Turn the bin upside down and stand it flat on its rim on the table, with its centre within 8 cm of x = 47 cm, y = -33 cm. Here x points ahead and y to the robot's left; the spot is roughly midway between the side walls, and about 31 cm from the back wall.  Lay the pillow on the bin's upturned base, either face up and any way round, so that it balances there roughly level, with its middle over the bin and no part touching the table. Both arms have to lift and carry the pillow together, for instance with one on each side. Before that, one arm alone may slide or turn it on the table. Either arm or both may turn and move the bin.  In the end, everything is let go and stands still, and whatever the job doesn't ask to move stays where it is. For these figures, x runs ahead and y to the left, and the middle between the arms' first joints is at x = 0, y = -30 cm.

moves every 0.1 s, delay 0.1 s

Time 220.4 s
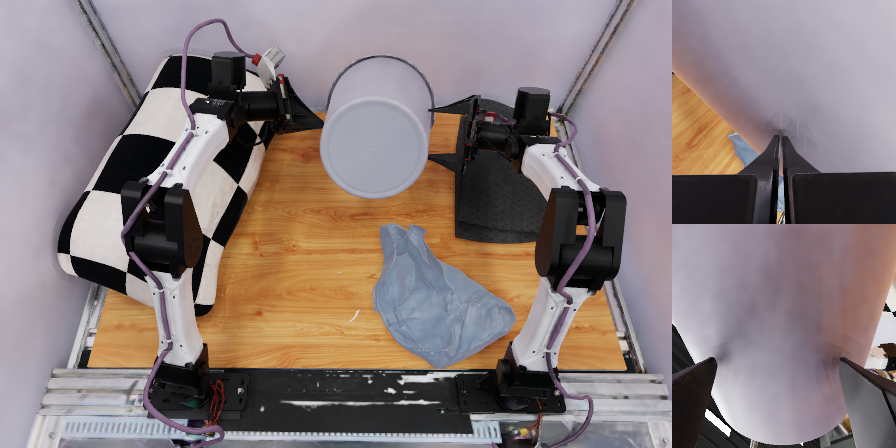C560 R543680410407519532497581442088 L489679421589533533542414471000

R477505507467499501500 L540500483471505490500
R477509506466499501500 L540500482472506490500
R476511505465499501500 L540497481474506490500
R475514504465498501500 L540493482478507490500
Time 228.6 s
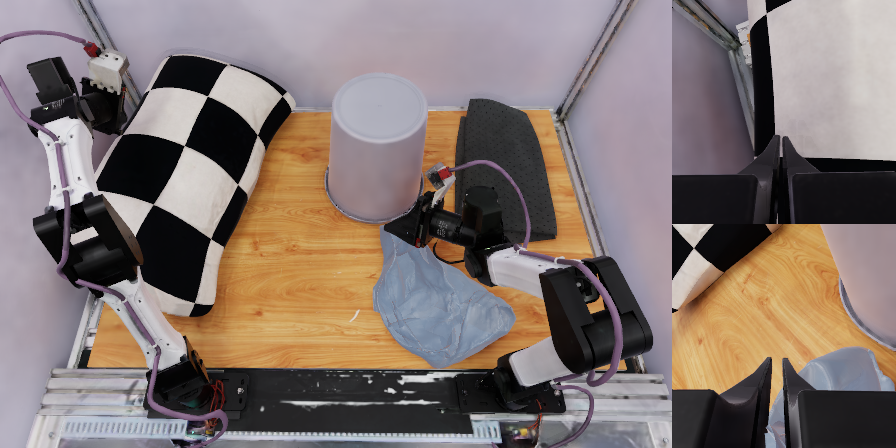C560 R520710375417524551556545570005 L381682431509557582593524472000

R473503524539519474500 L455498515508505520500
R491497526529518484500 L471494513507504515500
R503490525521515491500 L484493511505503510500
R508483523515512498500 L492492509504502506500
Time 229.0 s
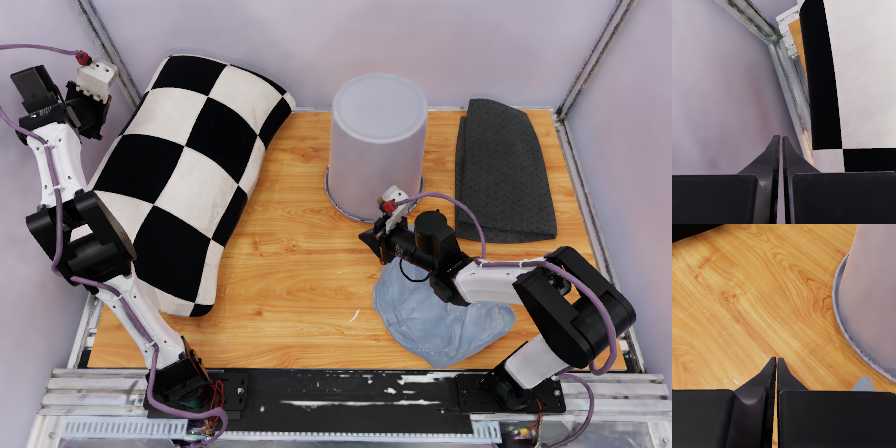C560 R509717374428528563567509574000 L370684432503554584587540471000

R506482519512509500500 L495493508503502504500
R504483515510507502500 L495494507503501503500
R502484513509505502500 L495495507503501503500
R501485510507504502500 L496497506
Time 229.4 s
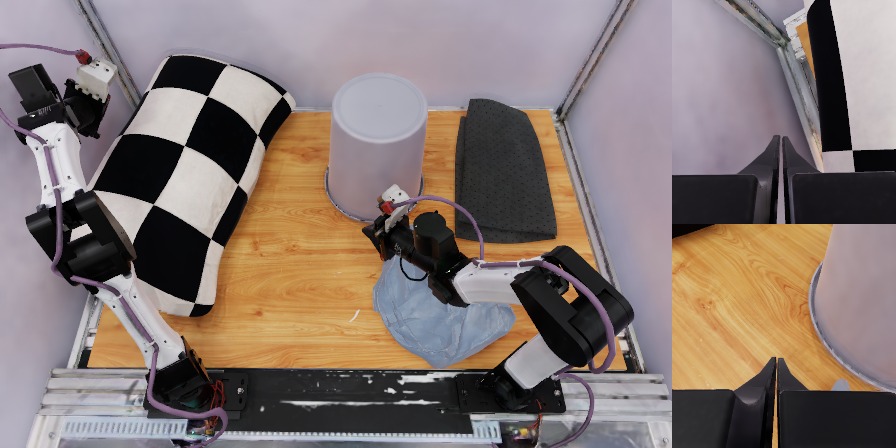C560 R511715378433524570572501569000 L369682433503552585585544471000

R500490507505502502500 L498499504
R499494504503501502500 L499500502
R498496502
R498499500
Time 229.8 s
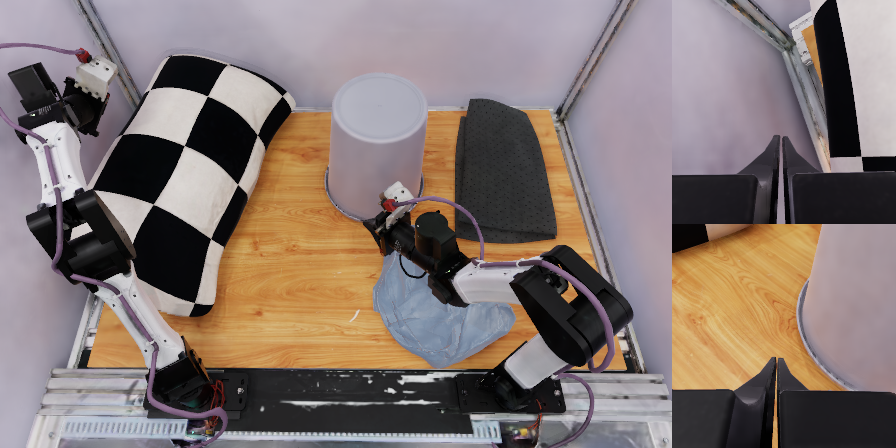C560 R512712380434520573574499567000 L368682434502552586584545471000

hold
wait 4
R497502501 L500510501497500500500
R495503502 L499520502495500500500
R492504505 L498536505491500500500
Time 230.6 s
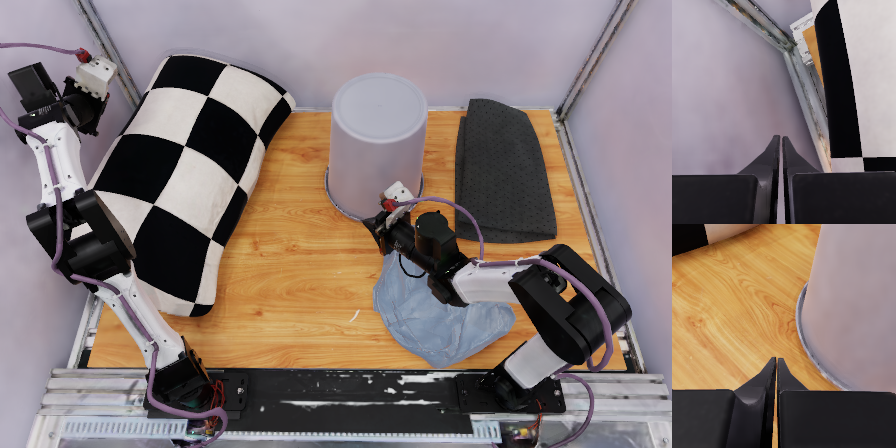C560 R512713380434521573574499567000 L368683435502552586584545470000

R489502508501501501500 L496550507488500500500
R485498512503501502500 L498557507486499500500
R482495516504502503500 L503559504485499500500
R481495519504502504500 L520541497488499500500
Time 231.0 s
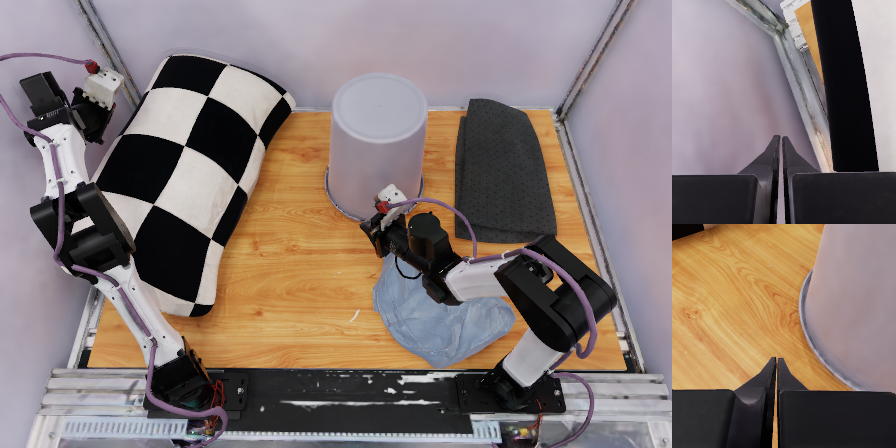C560 R509718382435523572574499567000 L365699437502560580585541467000

R480495520504503504500 L534522492492499501500
R480496520504503505500 L545508487495499501500
R479496519504503505500 L556507482495499498500
R479496520504503505500 L562508482495499496500
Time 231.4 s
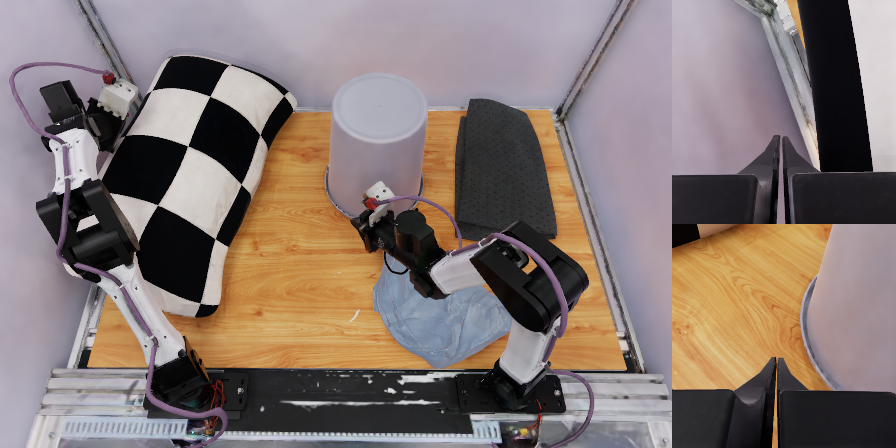C560 R504721386436522573575498566000 L369702436497563578583545467000

R479496520504503505500 L561508482496498495500
R479497520504503505500 L558511481495496495500
R479498519504503505500 L556514480495496494500
R479499519503503505500 L557515479494496494500
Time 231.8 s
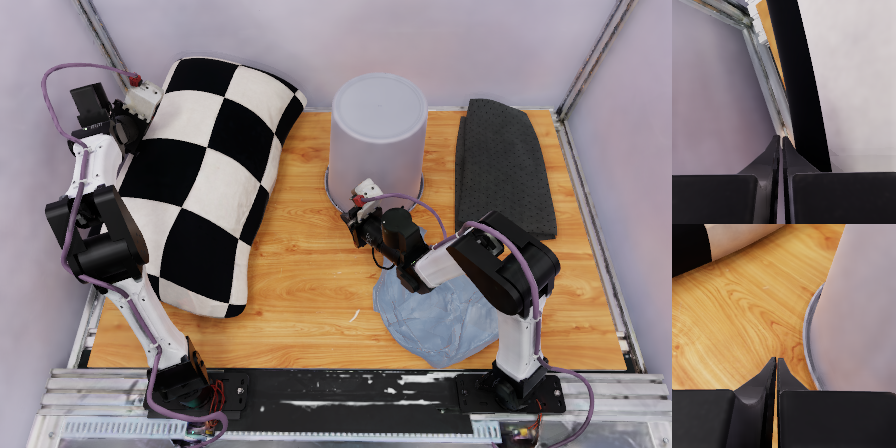C560 R499724391437519575576497565000 L383700433495561579583547469000

R479498518503503505500 L558516477494496493500
R479498518503502505500 L536521481493497488500
R479499518502502505500 L513526485494499482500
R479501517502502505500 L498534487495500472500
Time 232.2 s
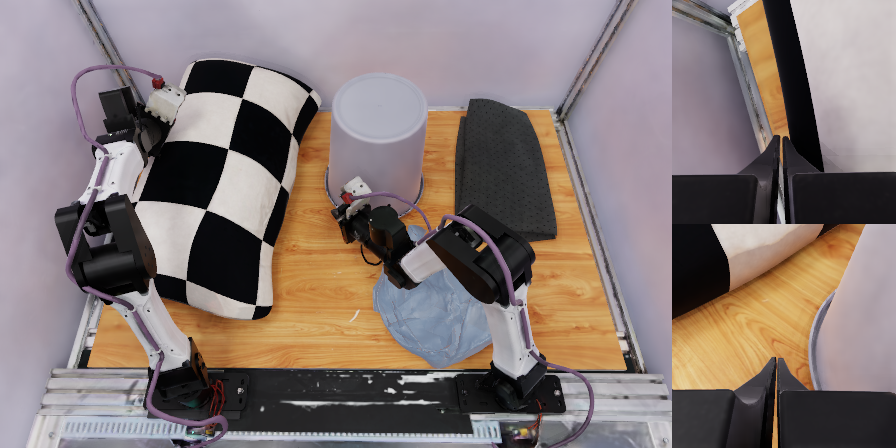C560 R493727396438517576577497564000 L394699430495560580584546471000

R479503516501502504500 L495542487496502463500
R478503515501501504500 L499547486496503457500
R478504515501501503500 L507547487498505455500
R480503515501501503500 L520545488499506453500
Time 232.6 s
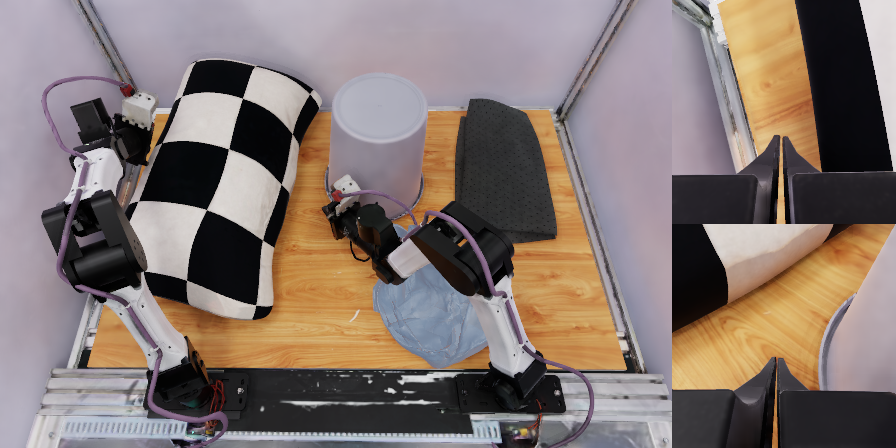C560 R488730401438516577578497563000 L387705428509558581594522473000

R482504513500501503500 L527542487500507453500
R484503511 L535538487500508452500
R485503510 L539537486500509452500
R487502508 L535527488501508457500
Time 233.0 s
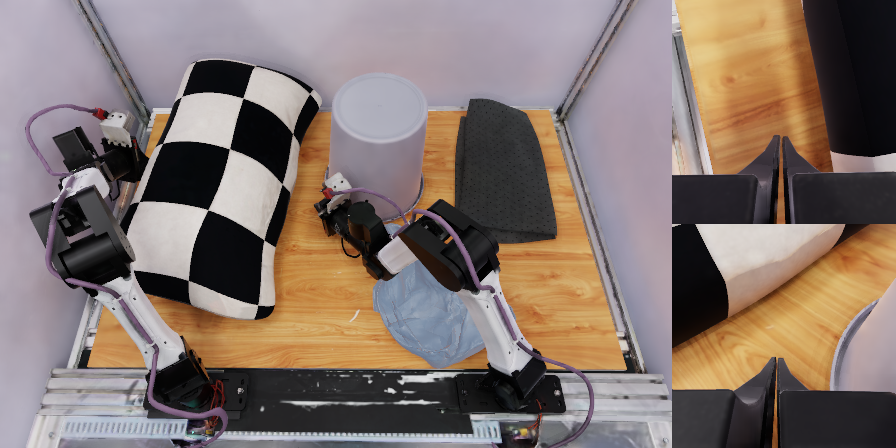C560 R483733404438514577578497563000 L386717425530548583595487473000

R488502506 L530517490502507463500
R492502504 L525505493502507474500
R494501502 L521499495501506483500
R495500501 L518498495500505489500
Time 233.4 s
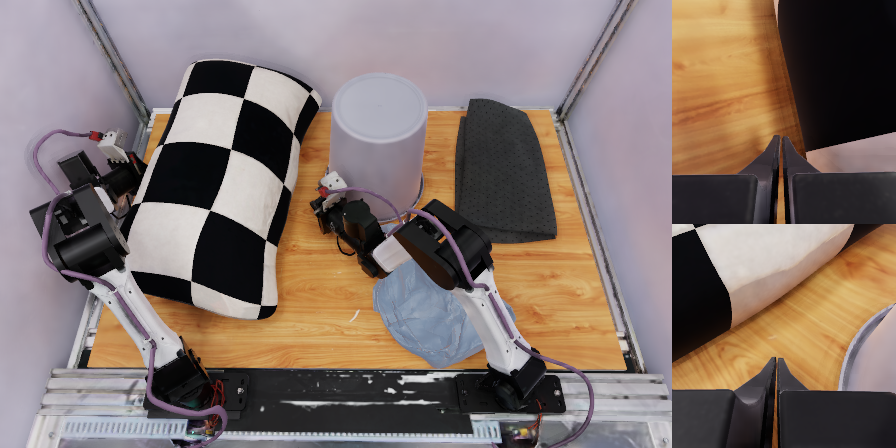C560 R481733406438513577578497563000 L390724424544534583587461470000

R496500501 L516500494499504491500
R496500501 L515503493498504492500
R496500501 L514504492497504493500
R496500501 L513505493497504494500
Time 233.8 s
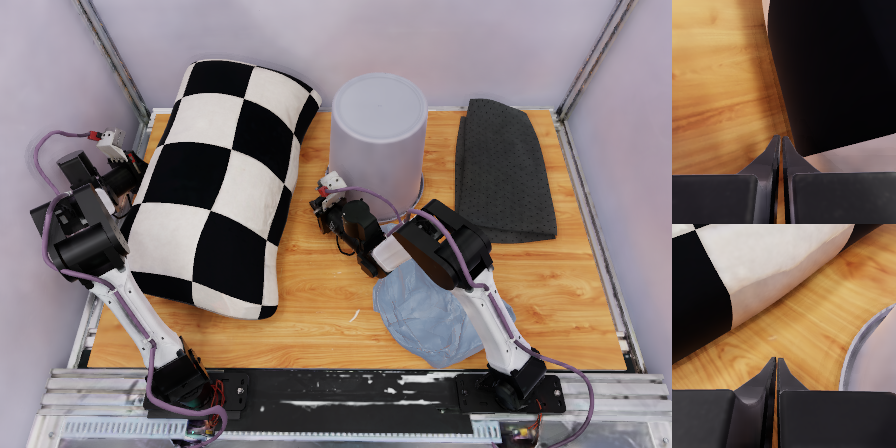C560 R480733407438513578578498562000 L391723424547530583584457467000

R498501500 L510505495497503496500
L507504496497502497500
L505504498
L504504498
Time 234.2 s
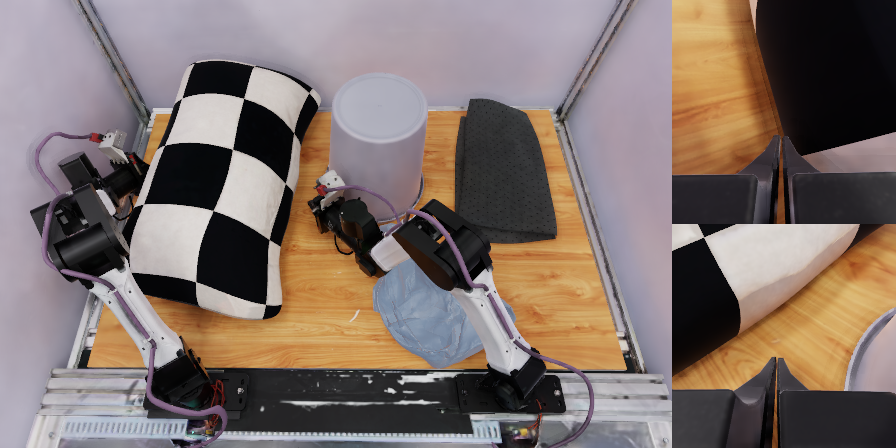C560 R480734406438514578578499562000 L393723423550529582582454466000

L503504499
L502503500
L501503500
hold
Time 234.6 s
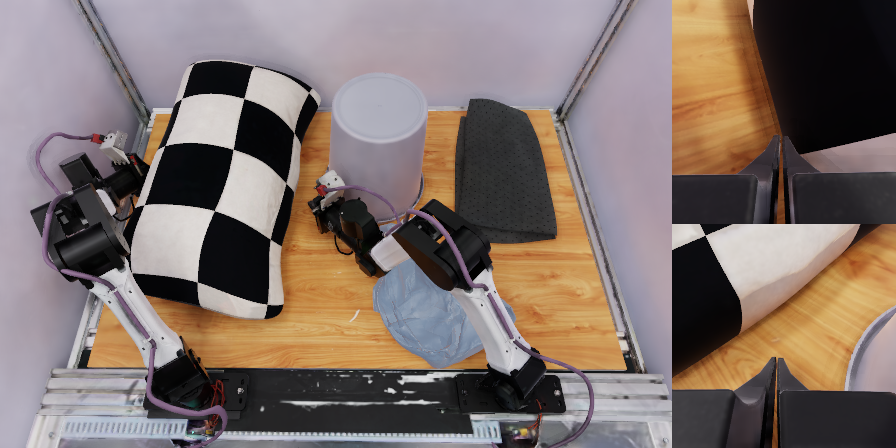C560 R480734406438514578578499562000 L394724423551530581581452467000

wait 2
L499499502
L499499502
L498499502
L499499502
L498498502
L498498502
L498498501
R493501502501497500500 L499498500501499501500
R487503504500494500500 L499498499501498501500
R481504506501491500500 L499498498501497501500
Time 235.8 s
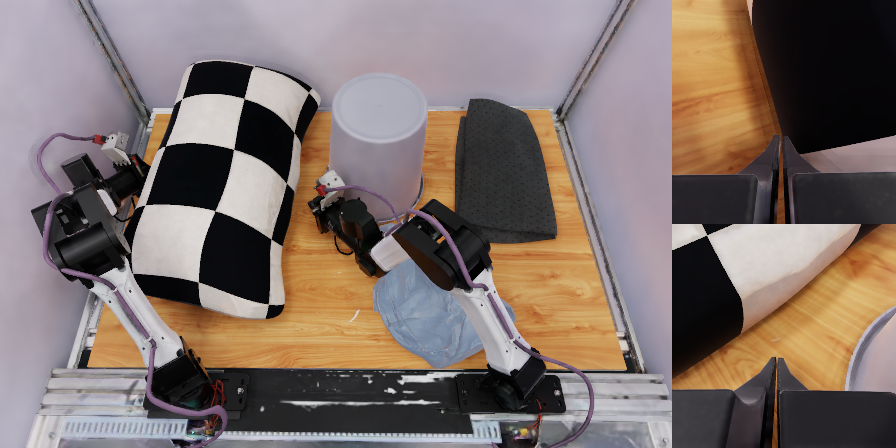C560 R479734407438514577578499562000 L394724422551530580581452467000

R477504506500489500500 L499498497501496501500
R479502503500491499500 L505498496501497501500
R481501500500493499500 L511496496500498500500
R484497497501494500500 L514494497500500499500
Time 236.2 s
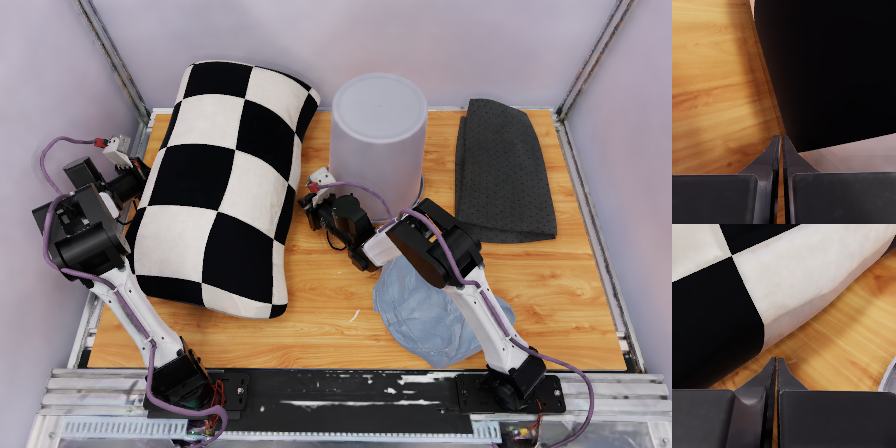C560 R473735409433512573574500568000 L396727421551531580581451468000

R485494494501494501500 L515491497500502498500
R482488491503492502500 L518490496500503496500
R478482489504491504500 L522491494499505495500
R476477489505490505500 L524490493499506495500
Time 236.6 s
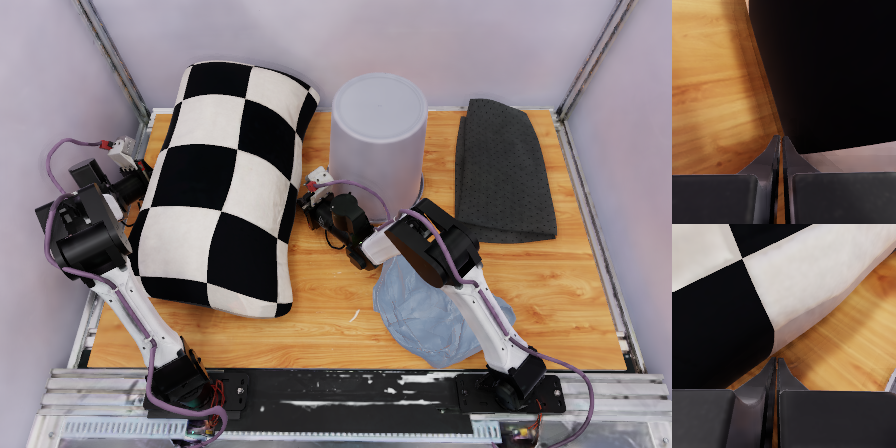C560 R473736409433513573574500568000 L397728421551531580581450468000

R473472488506489506500 L526489493500507494500
R472466488507489507500 L525486494500507494500
R471460489508489508500 L525484494501508495500
R472449489508489507500 L525476495502508494500
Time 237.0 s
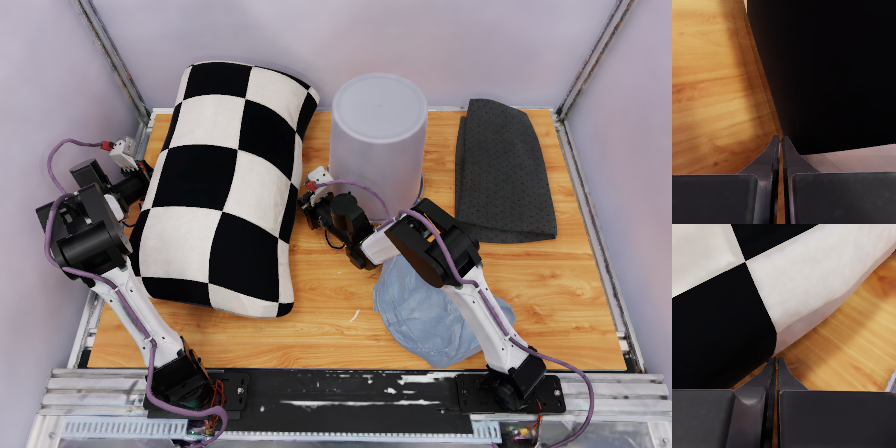C560 R472735410433513573574500568000 L397728421551531580580450468000

R472437489509489507500 L525468496502508494500
R473421489509489505500 L526455496503508492500
R474421489509489506500 L526456496503508493500
R473422489511489508500 L524459497503508494500
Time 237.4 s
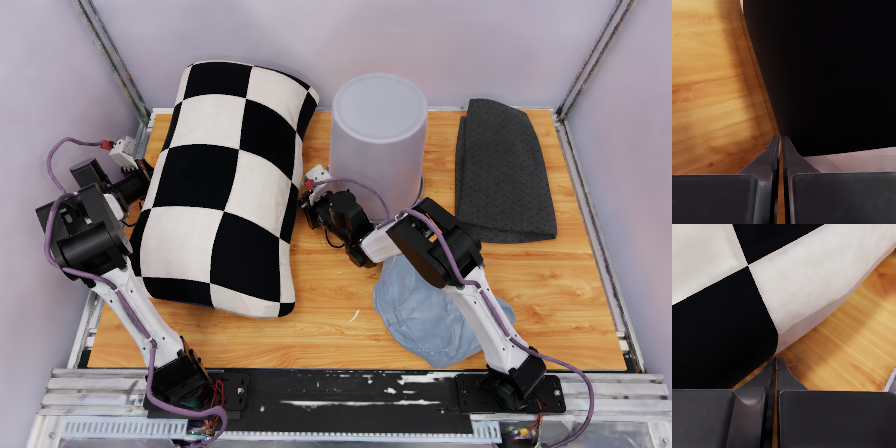C560 R473735409434520572574499568000 L399725421553530579579448467000

R471423490513489511500 L521467497503507495500
R470426491514489513500 L520472497503507495500
R470425491514489513500 L519472497503507495500
R470423492514489514500 L518472497503507495500
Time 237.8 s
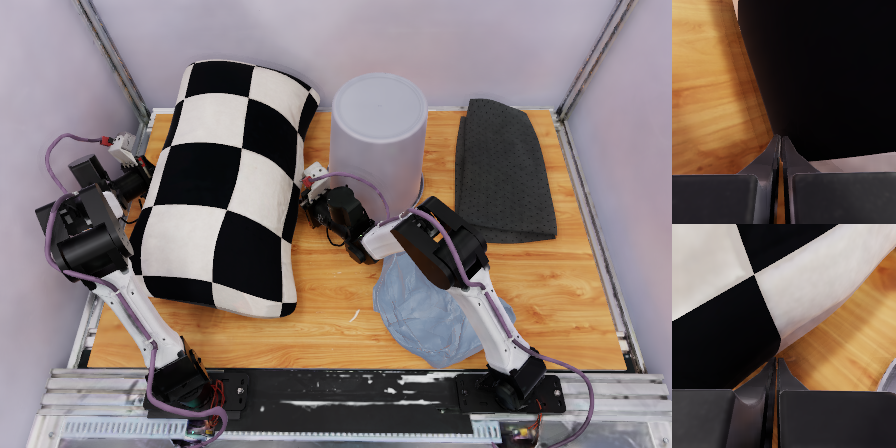C560 R473735409434522572573498568000 L400724421553530579579447468000

R471425492514489514500 L517474497503507496500
R472429492514490514500 L517479497503507496500
R474421491513490512500 L517475497502507494500
R475429490511490511500 L517486496500507494500
